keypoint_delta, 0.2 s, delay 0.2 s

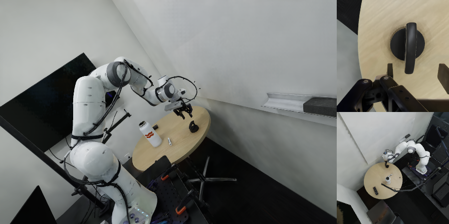R -167 528 1058, -1 100 3, -90 -2 45, 60. Camera 647, -23 36 91, 85 53 0

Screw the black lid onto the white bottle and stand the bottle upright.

R495499496505499490497502494
